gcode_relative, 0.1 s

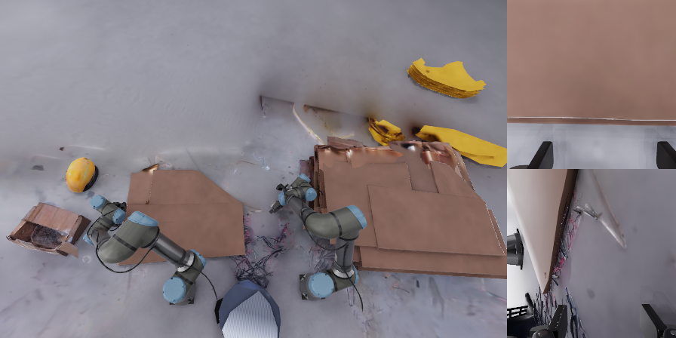R 451 -169 49, -51 66 -55, 34 -43 -84, 65. L 447 826 9, 1 1 -100, -100 -8 -1, 88. Camera -59 23 1620, 47 -4 -88, -3 -100 3

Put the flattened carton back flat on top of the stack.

T1 G91 G1 X0.1 Y-0.1 Z-0.7 A0.0 B0.0 C0.0 S65.6
T2 G91 G1 X0.0 Y-0.2 Z-0.7
